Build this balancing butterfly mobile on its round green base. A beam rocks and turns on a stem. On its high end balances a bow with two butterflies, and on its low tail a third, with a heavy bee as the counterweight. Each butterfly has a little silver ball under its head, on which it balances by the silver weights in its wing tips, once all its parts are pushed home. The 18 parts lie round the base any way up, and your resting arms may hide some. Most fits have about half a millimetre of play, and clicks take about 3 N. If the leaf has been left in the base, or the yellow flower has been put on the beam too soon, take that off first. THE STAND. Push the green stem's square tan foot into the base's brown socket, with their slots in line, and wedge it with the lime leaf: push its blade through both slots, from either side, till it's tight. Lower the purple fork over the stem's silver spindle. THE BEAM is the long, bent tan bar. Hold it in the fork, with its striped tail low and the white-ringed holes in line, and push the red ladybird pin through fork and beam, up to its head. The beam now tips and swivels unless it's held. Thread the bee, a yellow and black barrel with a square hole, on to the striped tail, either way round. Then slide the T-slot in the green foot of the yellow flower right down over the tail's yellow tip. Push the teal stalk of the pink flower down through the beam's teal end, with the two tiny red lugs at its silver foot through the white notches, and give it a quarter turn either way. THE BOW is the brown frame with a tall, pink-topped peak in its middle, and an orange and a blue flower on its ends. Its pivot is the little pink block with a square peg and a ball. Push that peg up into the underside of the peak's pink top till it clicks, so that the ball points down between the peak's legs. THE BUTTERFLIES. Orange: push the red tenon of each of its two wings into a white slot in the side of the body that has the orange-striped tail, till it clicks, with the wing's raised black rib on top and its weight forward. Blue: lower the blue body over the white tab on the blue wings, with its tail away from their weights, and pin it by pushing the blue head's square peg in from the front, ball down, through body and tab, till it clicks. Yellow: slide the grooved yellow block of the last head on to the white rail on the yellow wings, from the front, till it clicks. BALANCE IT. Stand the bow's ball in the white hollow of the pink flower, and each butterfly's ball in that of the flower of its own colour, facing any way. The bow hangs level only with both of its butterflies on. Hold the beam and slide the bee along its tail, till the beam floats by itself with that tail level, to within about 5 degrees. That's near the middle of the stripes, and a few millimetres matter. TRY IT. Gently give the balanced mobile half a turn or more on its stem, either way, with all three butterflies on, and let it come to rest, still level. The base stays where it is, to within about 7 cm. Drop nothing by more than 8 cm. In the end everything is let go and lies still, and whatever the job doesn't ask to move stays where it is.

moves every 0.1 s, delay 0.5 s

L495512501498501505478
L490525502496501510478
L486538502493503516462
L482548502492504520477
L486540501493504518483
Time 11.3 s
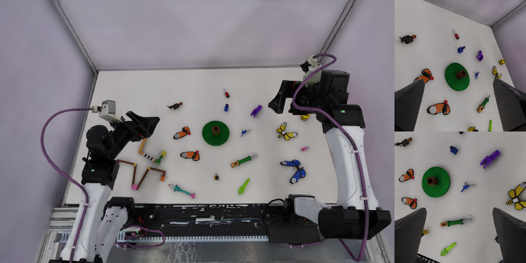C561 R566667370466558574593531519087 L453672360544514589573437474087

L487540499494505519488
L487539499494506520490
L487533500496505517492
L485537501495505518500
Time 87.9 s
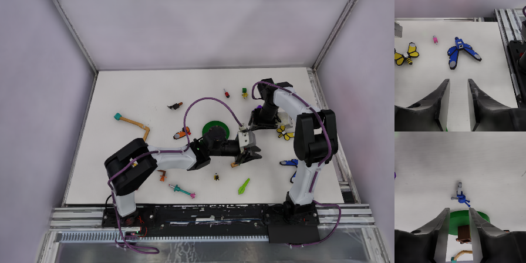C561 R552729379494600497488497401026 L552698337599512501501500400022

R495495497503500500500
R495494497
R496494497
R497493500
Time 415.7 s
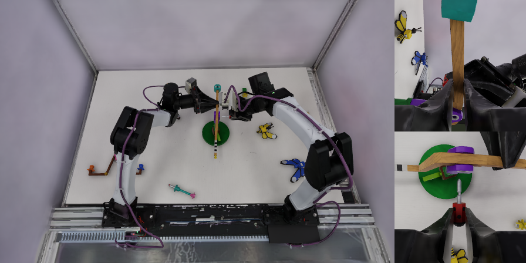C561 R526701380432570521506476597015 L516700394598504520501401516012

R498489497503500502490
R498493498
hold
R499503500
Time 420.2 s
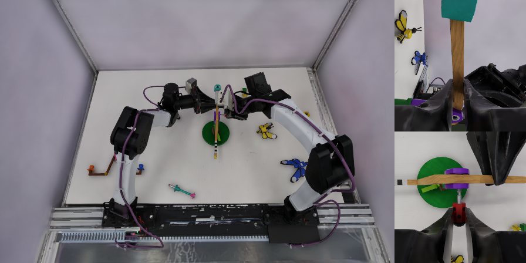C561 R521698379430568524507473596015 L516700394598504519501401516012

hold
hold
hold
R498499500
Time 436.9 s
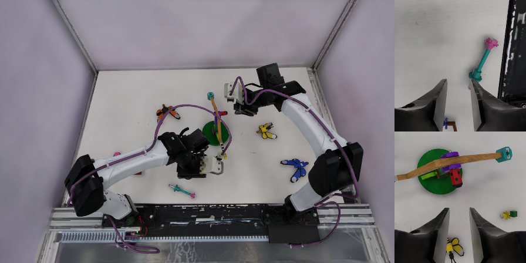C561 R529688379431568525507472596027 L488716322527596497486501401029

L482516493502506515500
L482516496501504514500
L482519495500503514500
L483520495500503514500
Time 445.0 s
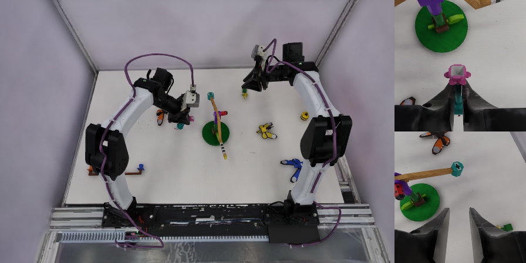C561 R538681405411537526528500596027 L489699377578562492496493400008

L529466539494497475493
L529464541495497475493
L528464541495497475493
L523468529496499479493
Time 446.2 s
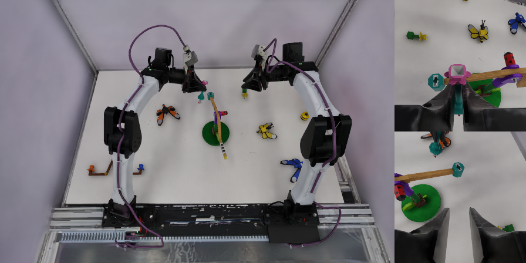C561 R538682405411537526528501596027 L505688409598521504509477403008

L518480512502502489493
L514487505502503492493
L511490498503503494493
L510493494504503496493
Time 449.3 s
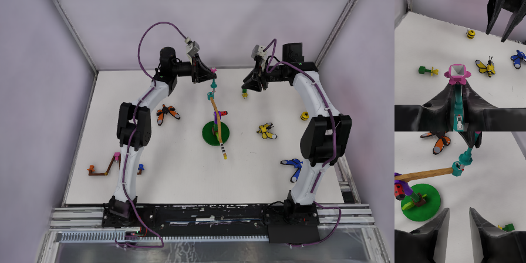C561 R538682405411537526529501596027 L514685420600500506506473404008

hold
hold
hold
L497502500501498500493
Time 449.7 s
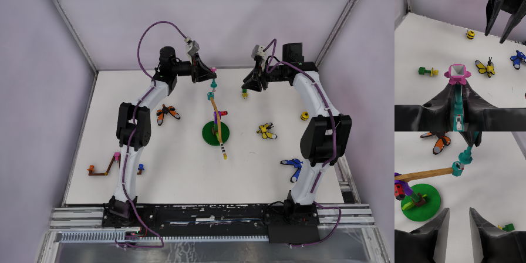C561 R538682405411537526529501596027 L514685420600500506506473404008

L494503500501496500493
L491504500501494500493
L490501502503493499493
L488498505505491499493
L487497507505491499493
L489497508504492499493
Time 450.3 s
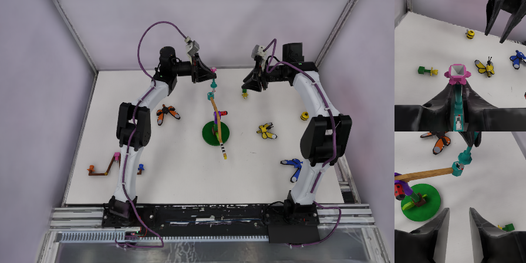C561 R538682405411537526529501596027 L514686419600501506506471405007

L491497509505493499493
L493498509504494499493
L494500508503495500493
L494499508503496500493
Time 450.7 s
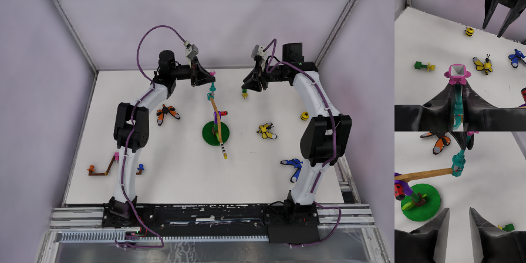C561 R538682405411537526529501596027 L512687417600501510510470405007

L494499508503496500493
L495499507503497500493
L496499505502497500493
L498499502
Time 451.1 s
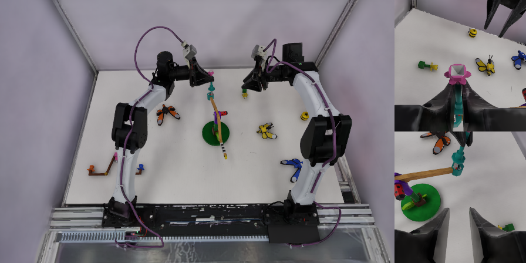C561 R538682405411537526529501596027 L512687417599501512511472405007

hold
hold
hold
L501501499
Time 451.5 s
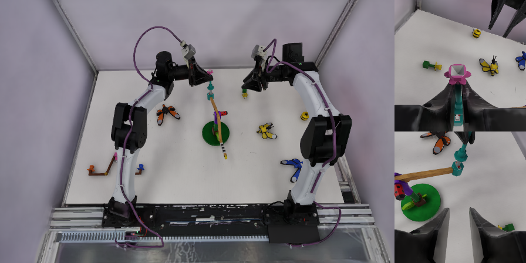C561 R538682405411537526529501596027 L510687419599500515514474405007

hold
hold
hold
hold
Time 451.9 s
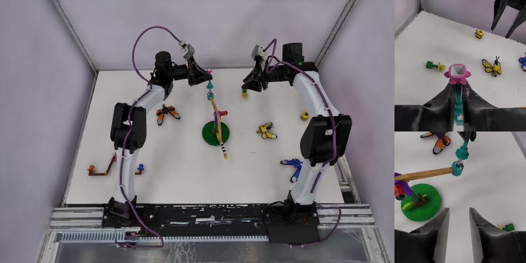C561 R538682405411537526529501596027 L510686419599500516515474405007

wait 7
L501501499
L502502498
L502502498
L502504498
L501504498
L501504498
L500504498
L501504498
L501503498
hold
hold
L501498500
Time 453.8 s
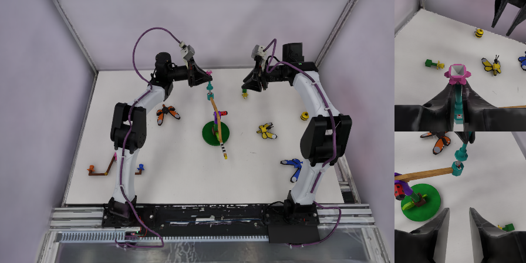C561 R538682405411537526529501596027 L510688419599501516515473405007

L501498500
L501498500
hold
hold
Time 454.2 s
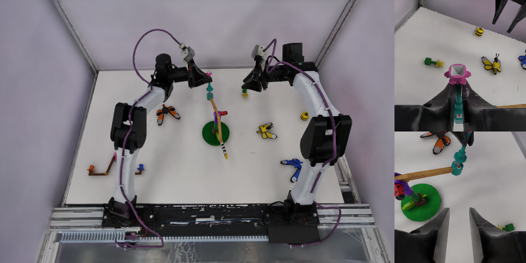C561 R538682405411537526529501596027 L510689419599501516516473405007

hold
L500502499
L500505498499498500493
L500507498498498499494
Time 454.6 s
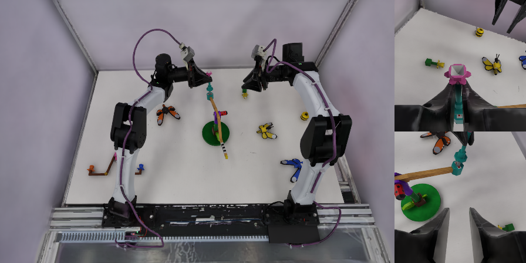C561 R538682405411537526529501596027 L510689419599500516515474405007

L500507500496499499494
L500505501496499499494
L500506501495500499494
L500510502494500499494
L500512501493500499494
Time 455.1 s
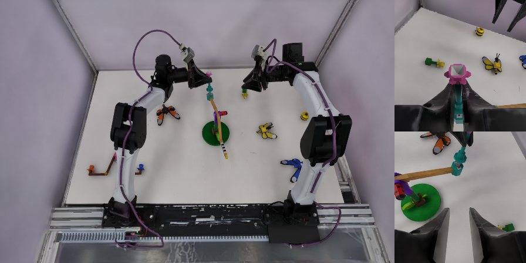C561 R538682405411537526529501596027 L509691418599501517516473405007

L499516502492500499494
L499520502491500499494
L499523502490500499493
L499527501490500500493
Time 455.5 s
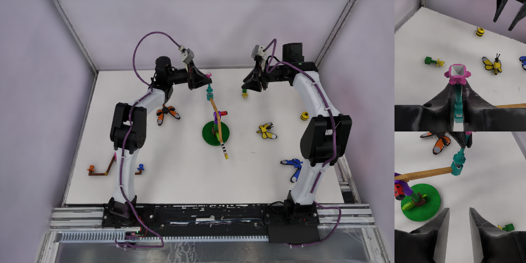C561 R538682405411537526529501596027 L509690418598500517517472405007

L500530500491501501493
L500533499491501501493
L500534498491501501493
L501536498491501501493
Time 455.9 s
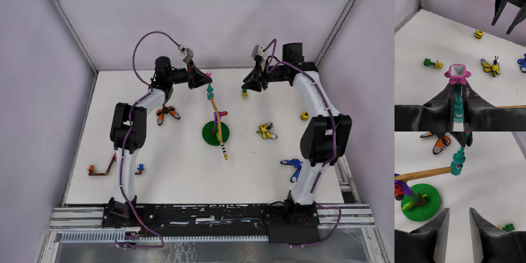C561 R538682405411537526529501596027 L509689418598498518517471406007

L502536497491501501493
L502532498492501501493
L502531499492502501493
L502530499491502502493
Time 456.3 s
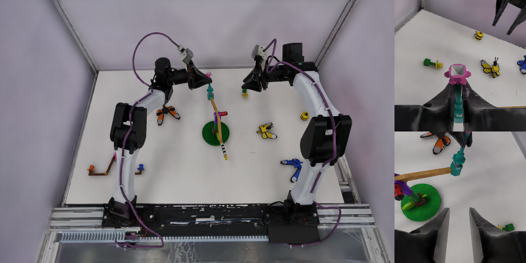C561 R538682405411537526529501596027 L509691418598498519517470406007

L503529499491502502493
L503529499491502502493
L503529499491502502493
L502527499492502502493
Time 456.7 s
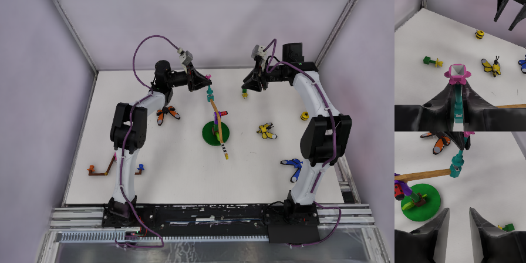C561 R538682405411537526529501596027 L509692418598497520518470406008

L502518499495502501493
L500505499
L500502499
L500502499
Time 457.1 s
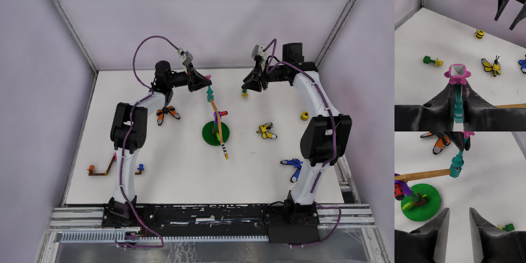C561 R538682405411537526529501596027 L509696418598499519518466408008

L500502499
L500502499
L500502499
L500502499
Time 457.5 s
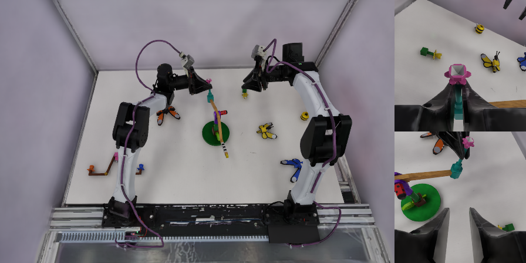C561 R538682405411537526529501596027 L510699418598500519518464408008

L500502499
L500502499
L500502499
hold
hold
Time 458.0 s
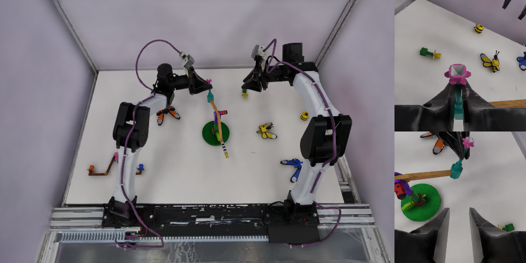C561 R538682405411537526529501596027 L510699418598500518517464408008

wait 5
L500501500499494503493
L500501501499487505493
L499502502499481507493
L500500503499475509493
L501500504499474510493
L501500504499473511493
L500501503498472511493
L498501503498472512493
L497501503497471512493
L496501503497471512493
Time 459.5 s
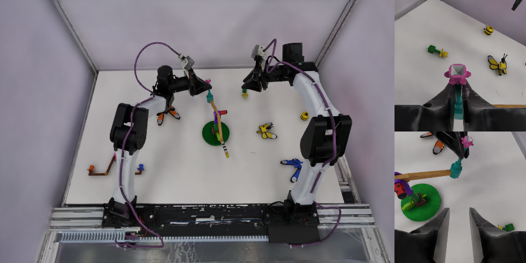C561 R538682405411537526529501596027 L509699418594505533533464413008

L495502502498471512493
L493502502498471512493
L491502501498471512493
L489501501497470512493
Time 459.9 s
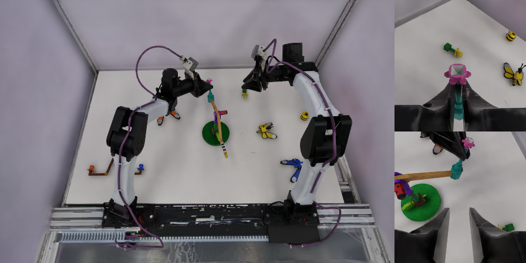C561 R538682405411537526529501596027 L510699419582514555556467424008

L487501501497470513493
L485501501497469513494
L485501501497469513494
L484501500496469513494
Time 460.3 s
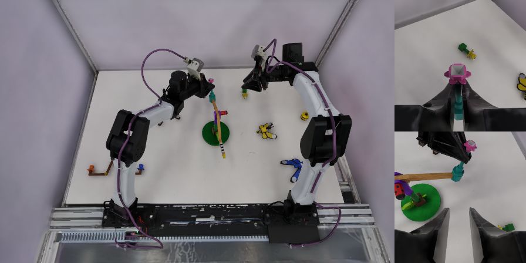C561 R538682405411537526529501596027 L512699419567521571573471439007

L483501500496469512494
L483501500496469511494
L484502500497469511494
L485501500497469511494
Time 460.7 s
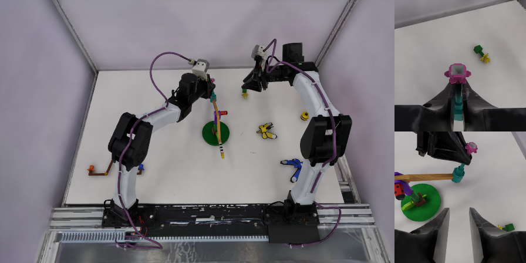C561 R538682405411537526529501596027 L512700420548528583588479457007

L483501499498468511494
L482500498498468511494
L480500497498468511494
L479500497498468511494
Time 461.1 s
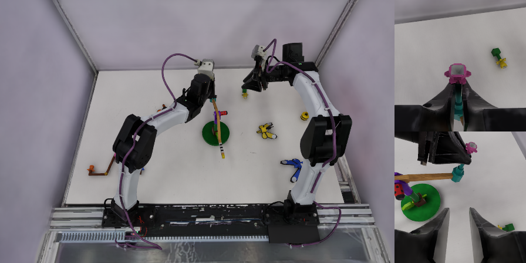C561 R538682405411537526529501596027 L511700420528533590596486475007

L479500496499474509494
L479499496500481506494
L480499496501486504494
L483498496501490503494
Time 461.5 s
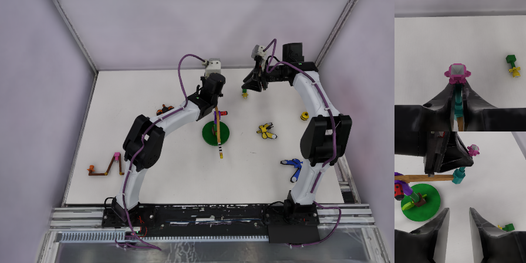C561 R538682405411537526529501596027 L512700420502537593600496499007

L485498496501492504494
L487499496501493504494
L488499497501494504494
L490499497500495503494
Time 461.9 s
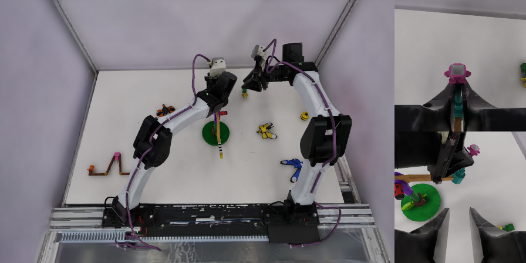C561 R538682405411537526529501596027 L510700420489538592599499512007

L493499498500497503494
L496499498
L499498499
hold
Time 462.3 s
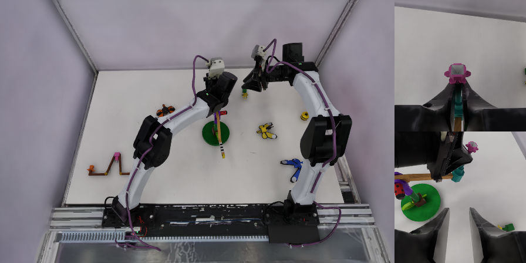C561 R538682405411537526529501596027 L509700420485537592599500516007

hold
hold
hold
hold
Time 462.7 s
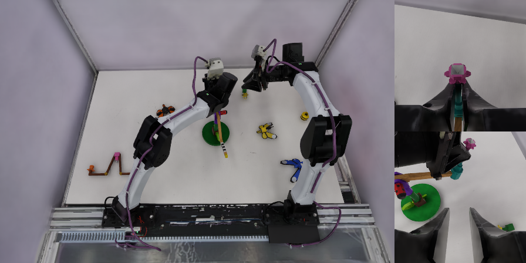C561 R538682405411537526529501596027 L507700420481536591598501520007

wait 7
L501498501
L500498501
L501498501500500499517
L501499501500500499517
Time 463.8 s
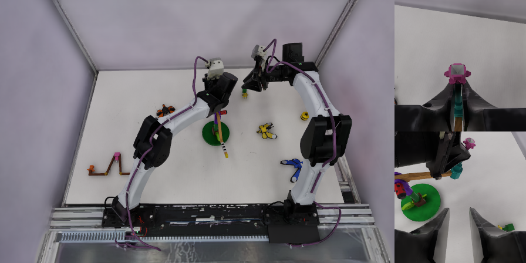C561 R538682405411537526529501596027 L507700420481536591598502519007

L501498501501500499515
L503493505504499496500
L503491508505498494500
L503491508505498494500
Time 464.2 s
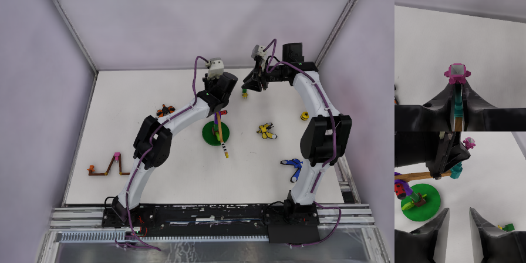C561 R538682405411537526529501596027 L506701419481538591598505519015

L502491507505498495500
L502492507504499495500
L501494505503499496500
L500497503502499498500
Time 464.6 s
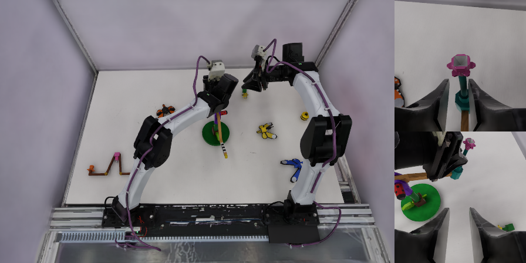C561 R538682405411537526529501596027 L506702418481540590598508517024

hold
hold
hold
hold
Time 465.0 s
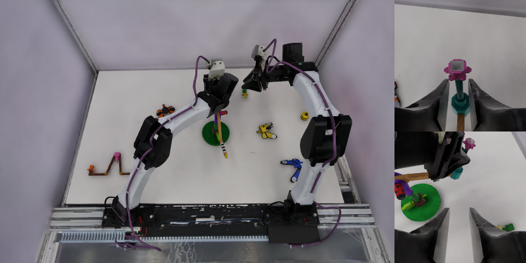C561 R538682405411537526529501596027 L508700419482537591598504518024

hold
hold
hold
hold
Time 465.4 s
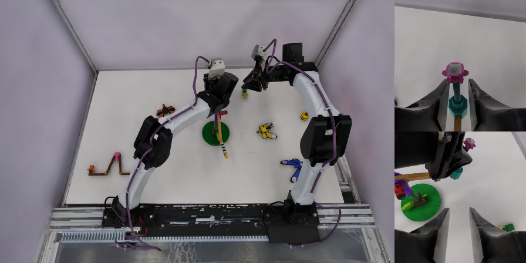C561 R538682405411537526529501596027 L508700419482537591598502518024

hold
R512506496496505497522 L501498493
R523513493493511494522 L503495487500500500500
R536520491489516491524 L504490478
R545522491487520489509 L504486470
R538514494490517490506 L502485471
R537516493489517490500 L499472475
R538520492488518490500 L496460481
R534518492488516491500 L493461485
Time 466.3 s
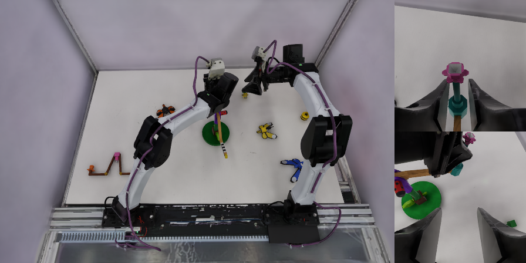C561 R542686404414542529533505594050 L508700419482536591598502518024

R539520492488517490500 L493459488502498498500
R542519492488518490500 L496458488503499498500
R536517492489516491500 L496460489503499498500
R540519491488517490500 L496460489503499498500
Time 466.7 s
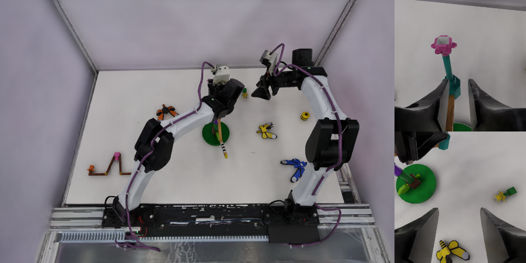C561 R554691403424553538550510586055 L511699411483538591598504517024

R542519491488518490500 L495459489503499498500
R538518491489516491500 L495461490503499498500
R541521490487517490500 L494465491503500498500
R543522490487518490500 L494469492503500498500
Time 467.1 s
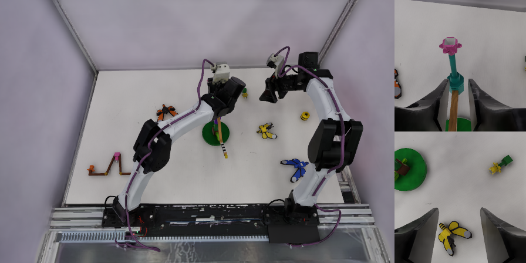C561 R563696402433562542561513578055 L511696410482539591598505517024

R538521491488516491500 L494472493503500498500
R542524492487517491500 L495475493502499498500
R544528492485518490500 L495477493
R539528493485516491500 L495477494
